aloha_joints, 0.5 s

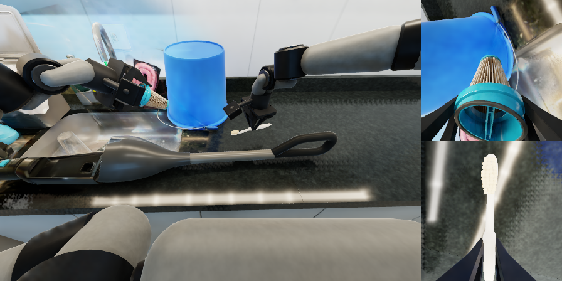R joints -91 37 -88 -98 13 28 -65, 485 -86 70, 2 -1 -100, 94 35 1, 12. L joints 40 85 82 -131 26 -19 -67, 453 242 205, 54 -48 -69, -55 41 -72, 59. Torso joints 604. Base. Camera 63 58 431, 70 0 -71, 0 -100 0
[0.692, 1.480, 1.431, -2.280, 0.451, -0.334, -1.162, 0.66, -1.591, 0.650, -1.530, -1.707, 0.234, 0.487, -1.136, 0.13, 0.604, 0.000, 0.000, 0.000]

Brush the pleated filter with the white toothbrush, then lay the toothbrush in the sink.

[0.703, 1.438, 1.453, -2.350, 0.451, -0.274, -1.096, 0.20, -1.612, 0.661, -1.528, -1.729, 0.285, 0.547, -1.154, 0.00, 0.604, 0.000, 0.000, 0.000]
